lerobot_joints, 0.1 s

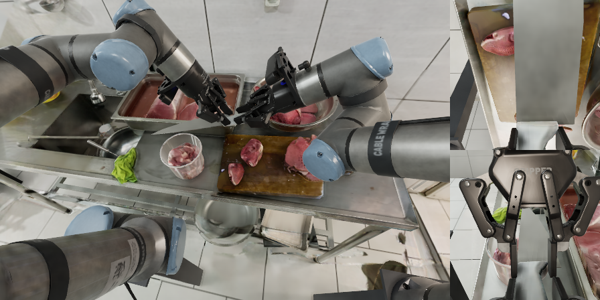R joints -35 -98 -124 3 119 -21, 346 99 521, 0 84 -55, 100 0 0, 36. L joints -86 -70 -123 -80 58 275, 347 137 510, 0 -53 -85, 100 1 0, 37. Camera -51 21 919, 56 19 -81, 20 -98 -10
{"right_j1.pos": -35.1, "right_j2.pos": -97.6, "right_j3.pos": -124.1, "right_j4.pos": 3.1, "right_j5.pos": 118.8, "right_j6.pos": -21.1, "right_grip.pos": 41, "left_j1.pos": -85.5, "left_j2.pos": -69.8, "left_j3.pos": -122.9, "left_j4.pos": -79.9, "left_j5.pos": 58.0, "left_j6.pos": 274.8, "left_grip.pos": 42}

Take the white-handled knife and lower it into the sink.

{"right_j1.pos": -35.1, "right_j2.pos": -97.6, "right_j3.pos": -124.1, "right_j4.pos": 3.0, "right_j5.pos": 118.8, "right_j6.pos": -21.1, "right_grip.pos": 6, "left_j1.pos": -85.6, "left_j2.pos": -69.7, "left_j3.pos": -122.9, "left_j4.pos": -79.8, "left_j5.pos": 58.0, "left_j6.pos": 274.7, "left_grip.pos": 1}
